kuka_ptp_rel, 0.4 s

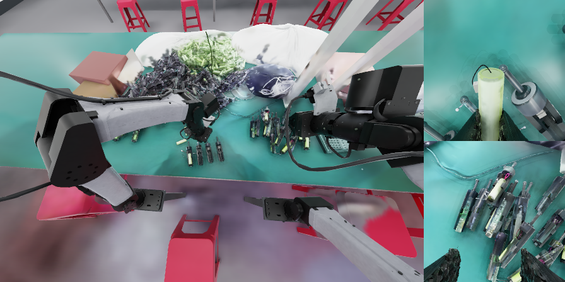R joints 5 60 57 -48 -5 -6, 284 -268 216, 61 14 -78, 23 -97 1, 46. L joints -41 113 80 -55 1 -17, 274 68 49, 0 -3 -100, -42 -91 3, 14. Camera 48 -14 563, 39 5 -92, 6 -100 -3

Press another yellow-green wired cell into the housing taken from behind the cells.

R: GRIP(45.7)
L: PTP_REL {A1 -5.05, A2 -8.29, A3 -10.03, A4 2.89, A5 -0.29, A6 -20.90}
L: GRIP(0.0)
